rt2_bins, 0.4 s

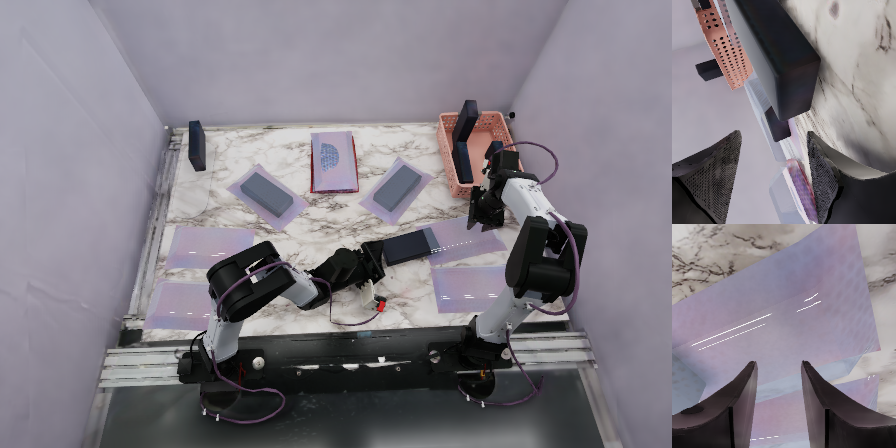R 338 -383 62, 27 -6 -96, -23 -97 0, 35. L 270 -93 50, 41 -82 -39, -8 39 -92, 52. Camera -148 45 959, 49 -3 -87, -4 -100 1

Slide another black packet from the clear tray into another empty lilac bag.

0 128 128 128 128 128 128 154 129 128 127 128 128 128 102
